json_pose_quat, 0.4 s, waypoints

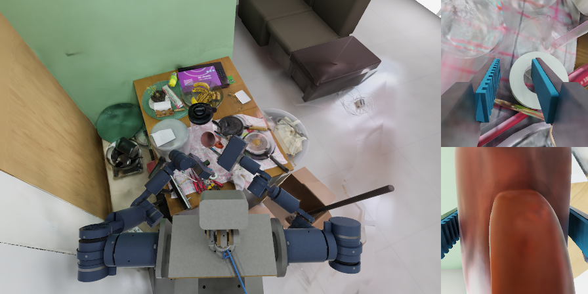R 505 26 319, 64 77 -1, -60 49 -64, 74. L 460 39 28, 6 -57 -82, -82 -49 29, 26. Camera -85 18 1288, 49 -3 -87, -2 -100 2
{"right": {"position": [0.505, 0.026, 0.319], "rotation": [0.702, -0.501, 0.502, 0.068], "gripper": 0.074}, "left": {"position": [0.460, 0.039, 0.028], "rotation": [0.253, 0.848, -0.435, 0.165], "gripper": 0.026}}

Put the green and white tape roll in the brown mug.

{"right": {"position": [0.507, 0.025, 0.319], "rotation": [0.702, -0.505, 0.498, 0.060], "gripper": 0.033}, "left": {"position": [0.457, 0.037, 0.021], "rotation": [0.250, 0.849, -0.436, 0.165], "gripper": 0.003}}
